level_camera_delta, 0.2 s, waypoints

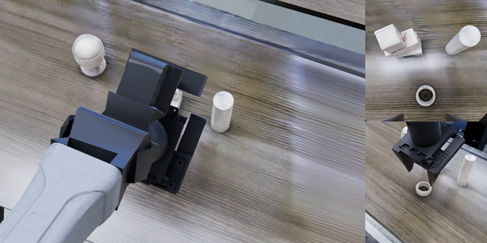R -47 669 198, 16 91 38, 92 0 -39, 66. Camera 741, 0 93 37, 100 0 0

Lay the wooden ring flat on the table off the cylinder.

R501500502500500499499
